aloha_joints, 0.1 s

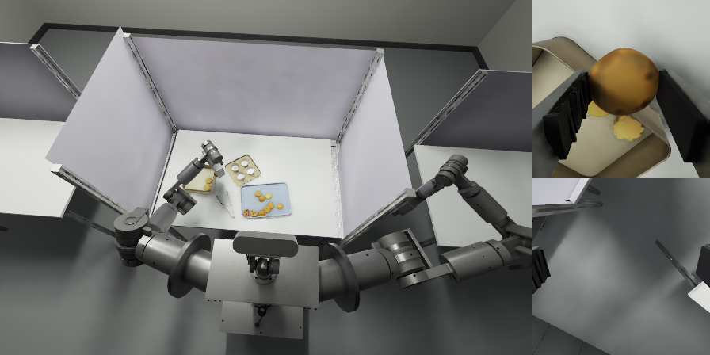R joints 80 25 -57 -111 115 105 9, 291 -608 371, 1 0 -100, 64 -77 1, 96. L joints 37 73 -50 -76 -38 116 0, 545 338 96, 0 0 -100, -76 -65 0, 42. Camera -146 -4 1428, 46 2 -89, 7 -100 1
[0.652, 1.281, -0.874, -1.330, -0.664, 2.022, -0.002, 0.43, 1.397, 0.431, -0.999, -1.935, 2.012, 1.836, 0.157, 1.00]

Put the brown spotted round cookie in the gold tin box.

[0.634, 1.210, -0.898, -1.264, -0.675, 1.974, 0.069, 0.40, 1.397, 0.431, -0.999, -1.935, 2.012, 1.836, 0.157, 1.00]
